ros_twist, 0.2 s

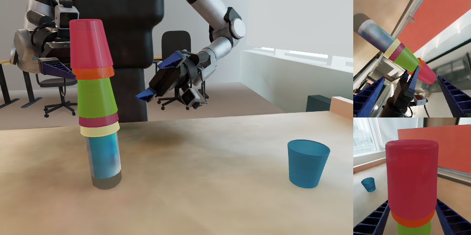R 466 -9 248, 78 61 -16, 62 -78 0, 77. L 351 95 202, 88 -47 -2, 33 58 74, 103. Camera 965 109 311, -95 8 -31, 10 99 -3

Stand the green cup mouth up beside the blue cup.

right_twist: {linear: {x: 0.003, y: 0.000, z: 0.047}, angular: {x: 0.00, y: 0.00, z: 0.00}}
right_gripper: {position: 0.050}
left_twist: {linear: {x: 0.023, y: -0.031, z: 0.007}, angular: {x: -0.38, y: 0.05, z: -0.07}}
left_gripper: {position: 0.103}
